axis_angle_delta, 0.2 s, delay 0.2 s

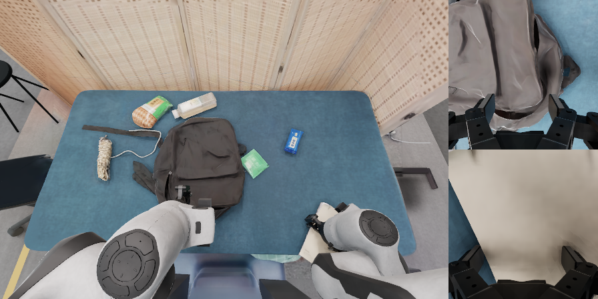R 283 -329 11, -4 -7 -100, -73 -68 8, 85. L 332 110 198, 31 1 -95, -95 -3 -31, 60. Camera 264 -2 764, 40 3 -91, 5 -100 -1

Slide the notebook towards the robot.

right position: 0.0 0.0 0.0
left rotation: 0.75 0.63 -0.19 0.1
